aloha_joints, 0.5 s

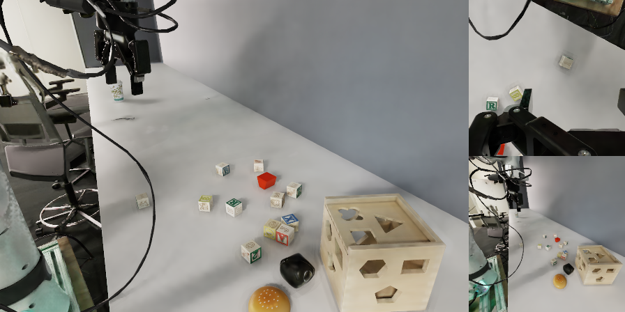R joints 6 -44 -2 -136 5 87 -8, 292 40 336, -9 12 -99, -23 96 13, 87. Camera 113 -591 471, 52 73 -44, 80 -60 -6
[0.110, -0.770, -0.041, -2.369, 0.080, 1.525, -0.144, 1.00]

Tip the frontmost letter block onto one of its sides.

[0.107, -0.598, -0.014, -2.379, 0.101, 1.571, -0.054, 0.99]
